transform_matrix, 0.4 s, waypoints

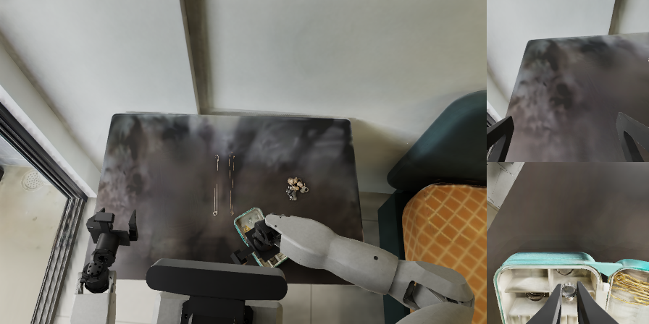R 359 -76 50, -6 9 -99, 77 63 1, 13. L 412 346 160, 94 2 -34, 1 -100 -4, 89. Camera 63 -33 1276, 44 2 -90, 7 -100 1
right matrix: -0.631 0.773 -0.062 0.359 0.768 0.634 0.088 -0.076 0.107 0.008 -0.994 0.050; gripper: 0.013
left matrix: 0.339 0.007 0.941 0.412 -0.034 -0.999 0.019 0.346 0.940 -0.038 -0.338 0.160; gripper: 0.089

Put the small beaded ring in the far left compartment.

right matrix: -0.631 0.774 -0.057 0.354 0.769 0.633 0.089 -0.077 0.105 0.012 -0.994 0.045; gripper: 0.000
left matrix: 0.339 0.007 0.941 0.412 -0.034 -0.999 0.020 0.347 0.940 -0.039 -0.338 0.160
